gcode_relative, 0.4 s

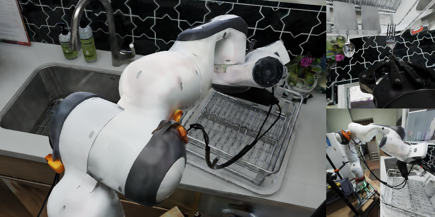R 649 276 255, 56 61 -56, -65 75 16, 6. Camera 1 -210 848, 37 57 -73, 84 -55 0

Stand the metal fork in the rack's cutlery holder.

G91 G1 X12.4 Y-9.4 Z-2.5 A0.7 B-2.9 C-0.9 S0.1
